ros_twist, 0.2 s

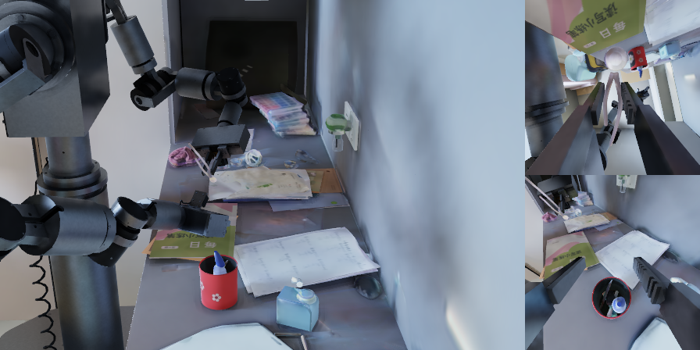R 349 -263 205, 46 76 -46, 86 -51 0, 50. L 328 89 167, -27 -88 -40, 91 -37 20, 18. Camera 387 -1431 818, 5 91 -40, 100 -5 0

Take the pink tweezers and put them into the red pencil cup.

right_twist: {linear: {x: 0.000, y: 0.000, z: 0.000}, angular: {x: 0.00, y: 0.00, z: 0.00}}
right_gripper: {position: 0.050}
left_twist: {linear: {x: -0.028, y: -0.277, z: 0.143}, angular: {x: -0.54, y: 1.19, z: 0.53}}
left_gripper: {position: 0.000}
